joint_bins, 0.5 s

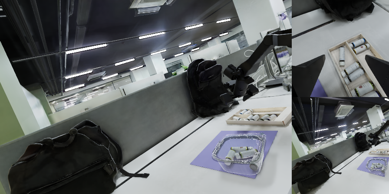R joints -24 137 108 -19 4 6, 559 -264 125, 59 -33 -74, -51 -86 -2, 86. Camera 57 573 397, 86 -50 -6, -48 -79 -37

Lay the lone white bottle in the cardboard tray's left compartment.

done
